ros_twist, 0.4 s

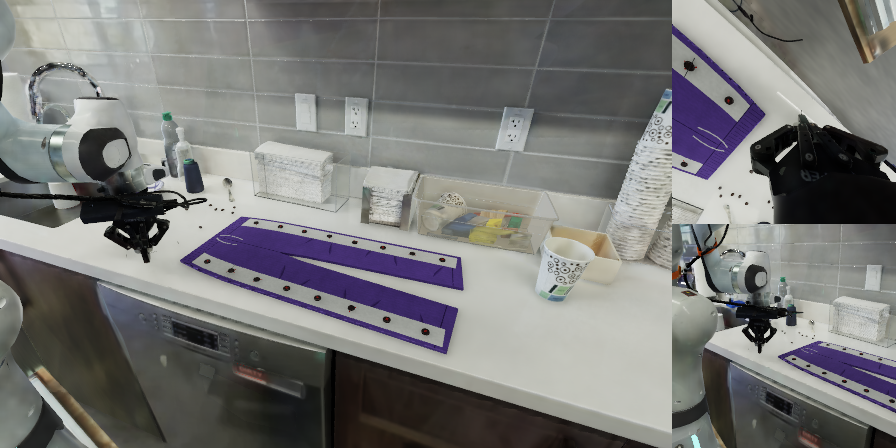R 339 247 30, 0 1 -100, -79 62 0, 1. Camera 28 -467 481, 74 47 -49, 55 -84 1

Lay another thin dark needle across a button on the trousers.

twist: {linear: {x: 0.041, y: -0.106, z: 0.028}, angular: {x: 0.00, y: 0.00, z: -0.38}}
gripper: {position: 0.000}
